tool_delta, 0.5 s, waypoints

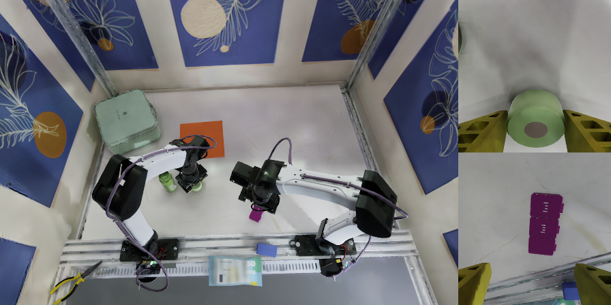R 63 838 291, -7 100 5, 92 8 -39, 71. L -171 912 398, 0 100 -1, 72 0 70, 45. Camera 925, -3 86 51, 100 4 0

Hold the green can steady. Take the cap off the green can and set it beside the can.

R496515503490497504499 L500500500500500500455
